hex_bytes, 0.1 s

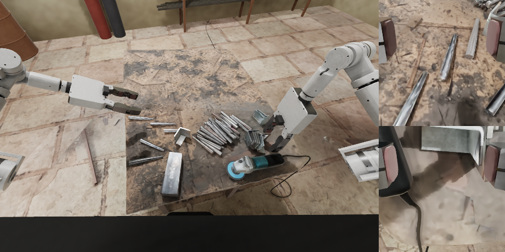R 411 721 437, -7 100 -2, 4 2 100, 101. L -273 615 592, 78 57 24, 29 1 -96, 102. Base. Camera 812, 0 81 59, 100 0 0

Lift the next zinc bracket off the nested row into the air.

8007F980E800800800002800800800800800800000800800800
